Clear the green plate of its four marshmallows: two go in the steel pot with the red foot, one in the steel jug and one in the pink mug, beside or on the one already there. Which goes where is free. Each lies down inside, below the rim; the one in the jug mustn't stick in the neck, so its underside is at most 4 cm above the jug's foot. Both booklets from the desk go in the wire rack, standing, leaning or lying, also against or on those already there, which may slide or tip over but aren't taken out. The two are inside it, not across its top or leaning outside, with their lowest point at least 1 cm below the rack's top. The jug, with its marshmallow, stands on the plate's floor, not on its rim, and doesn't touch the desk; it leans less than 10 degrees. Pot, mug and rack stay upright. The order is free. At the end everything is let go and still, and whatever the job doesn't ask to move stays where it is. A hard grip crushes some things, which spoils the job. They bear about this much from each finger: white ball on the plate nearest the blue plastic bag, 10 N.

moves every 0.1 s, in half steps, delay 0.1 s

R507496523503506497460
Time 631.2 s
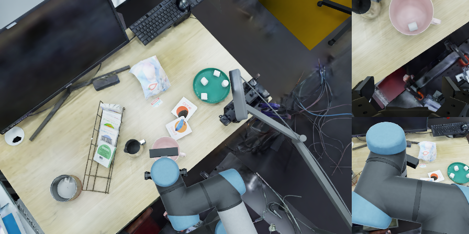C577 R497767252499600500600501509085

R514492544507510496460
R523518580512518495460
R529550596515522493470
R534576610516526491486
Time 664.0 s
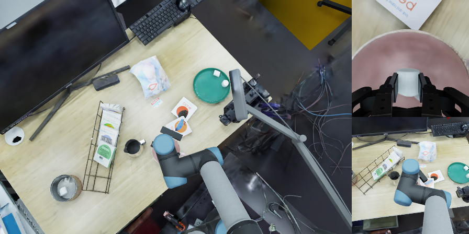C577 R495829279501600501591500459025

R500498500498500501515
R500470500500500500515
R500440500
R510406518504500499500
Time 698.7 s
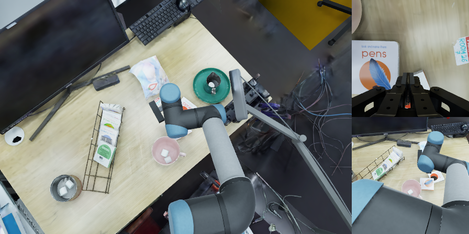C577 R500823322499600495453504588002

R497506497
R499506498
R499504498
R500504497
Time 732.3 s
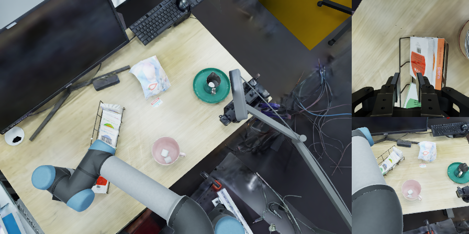C577 R420800246524597496404524513022

R500492500
R500494500
R500496500
hold
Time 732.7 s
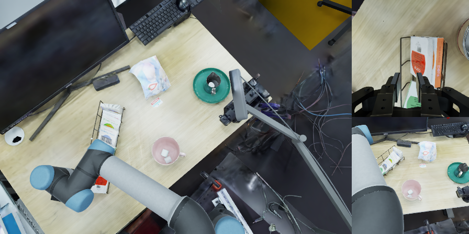C577 R420798246523597496404524513022

hold
hold
hold
hold
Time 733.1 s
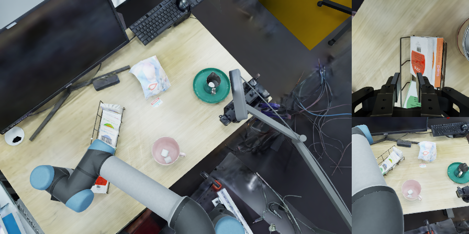C577 R420798246523597496404524513022

hold
hold
hold
hold
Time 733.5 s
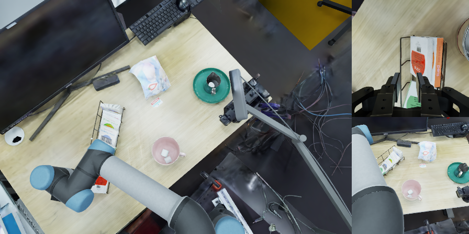C577 R420798246523597496404524513022

hold
hold
hold
hold
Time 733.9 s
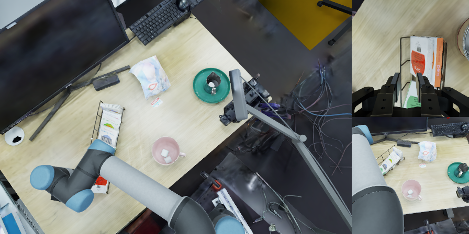C577 R420798246523597496404524513022

done
